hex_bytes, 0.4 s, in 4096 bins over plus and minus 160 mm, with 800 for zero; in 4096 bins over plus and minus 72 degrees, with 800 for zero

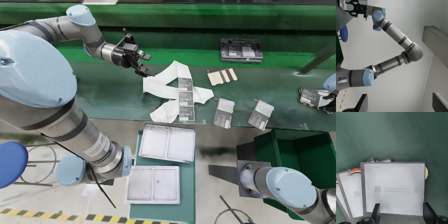R 826 722 299, 7 99 12, -50 14 -86, 61. L -71 430 336, 89 -11 -43, -10 -99 5, 87. Camera 753, -3 94 34, 100 4 0

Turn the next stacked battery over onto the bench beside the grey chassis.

83C88A7A18F97FB8029B6800800800800800800003
